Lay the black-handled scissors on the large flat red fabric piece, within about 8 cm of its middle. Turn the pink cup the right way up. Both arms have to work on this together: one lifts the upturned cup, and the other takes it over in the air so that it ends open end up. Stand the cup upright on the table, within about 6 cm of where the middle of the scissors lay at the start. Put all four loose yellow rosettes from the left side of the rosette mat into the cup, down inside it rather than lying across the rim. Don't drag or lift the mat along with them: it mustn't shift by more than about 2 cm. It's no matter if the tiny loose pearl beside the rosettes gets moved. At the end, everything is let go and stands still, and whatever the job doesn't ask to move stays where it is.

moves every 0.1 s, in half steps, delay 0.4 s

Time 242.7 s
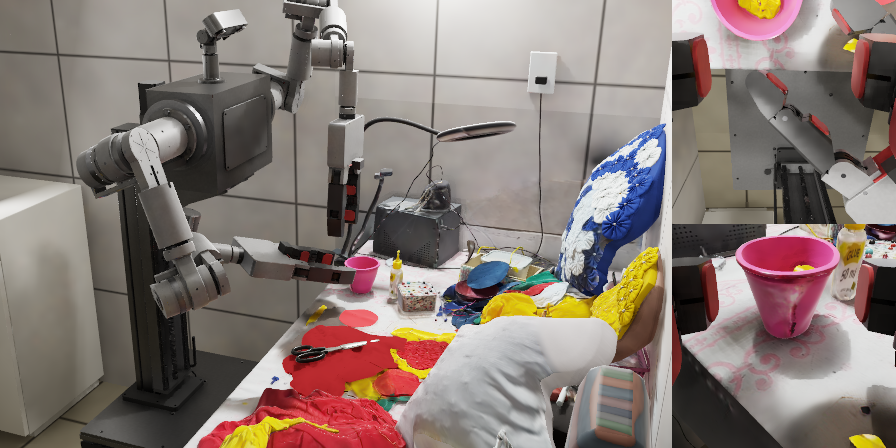C520 R497705715586529543544502410106e432667606 L499677720497600494466494406106e486540788

hold
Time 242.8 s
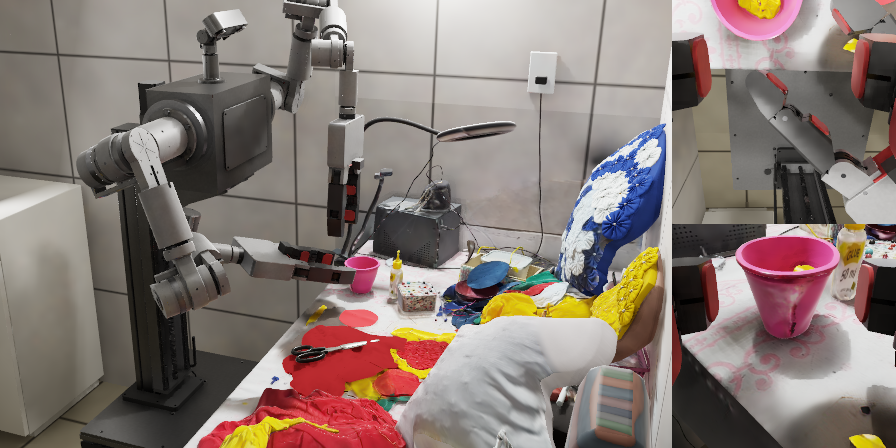C520 R497705715586529543544502410106e432667606 L499677720497600494466494406106e486540788

done
